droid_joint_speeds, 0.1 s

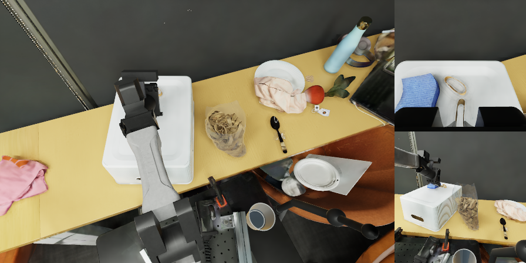R joints 12 125 111 -22 20 11, 588 79 194, 82 -16 -55, -17 -98 3, 10. Camera 150 0 827, 45 -7 -89, -15 -99 0

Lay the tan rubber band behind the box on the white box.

[0.00, -0.02, -0.02, 0.01, 0.00, 0.00, 0.89]
